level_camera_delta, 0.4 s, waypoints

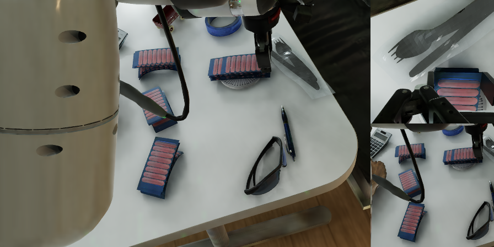R 13 680 655, 1 100 0, -13 0 -99, 60. Camera 717, -21 78 59, 97 25 0

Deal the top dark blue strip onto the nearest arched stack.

R499483499500500500485
